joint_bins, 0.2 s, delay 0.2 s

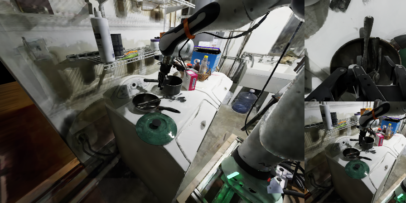R joints 3 2 -2 -122 13 128 -73, 563 39 137, 6 17 -98, -92 38 1, 39. Camera 79 477 478, 65 -49 -58, -60 -80 2

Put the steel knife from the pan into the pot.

125 136 129 120 131 144 123 114
